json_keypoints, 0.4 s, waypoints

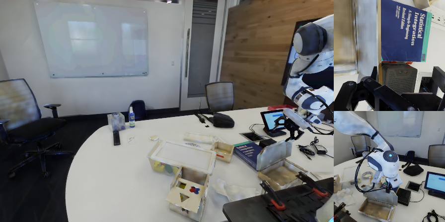R 485 -315 197, 36 23 -90, 90 15 40, 88. Camera -148 615 679, 89 -28 -36, -30 -96 2
{"arm": {"points": [441.3, -342.1, 305.0, 435.9, -322.8, 175.0, 533.5, -306.4, 218.2]}}

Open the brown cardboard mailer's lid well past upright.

{"arm": {"points": [464.6, -338.3, 305.7, 446.2, -328.4, 175.8, 547.7, -309.9, 207.7]}}
